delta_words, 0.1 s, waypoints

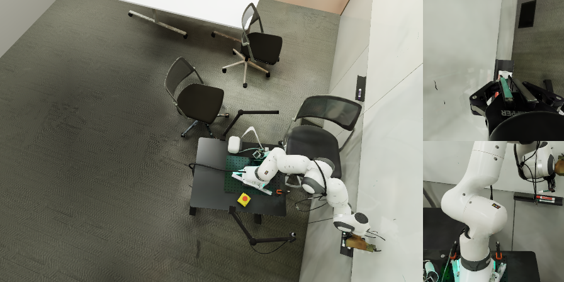R 938 1658 -6, 24 89 -39, -92 34 21, 18. Camera 1768, 0 91 41, 100 0 0

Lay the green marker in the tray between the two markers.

R right 22 down 44 near 13 ccw 1 tipright 1 close 18
